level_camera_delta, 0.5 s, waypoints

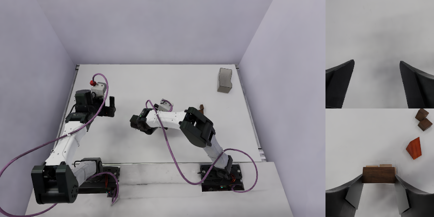R 36 860 466, 49 44 75, 83 1 -56, 60. L -273 786 477, 19 61 77, 98 -5 -20, 91. Camera 940, 2 86 52, 100 -3 0

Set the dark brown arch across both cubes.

R506491510506498494459 L500500500500500500500
